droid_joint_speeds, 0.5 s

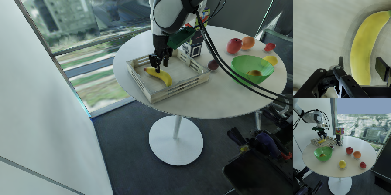R joints 18 35 4 -96 -3 133 2, 636 250 60, 1 0 -100, -38 93 0, 57. Camera 162 535 449, 63 -26 -73, -45 -89 -7

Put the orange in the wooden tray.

[-0.17, -0.23, 0.00, -0.31, 0.01, 0.08, -0.26, 0.00]
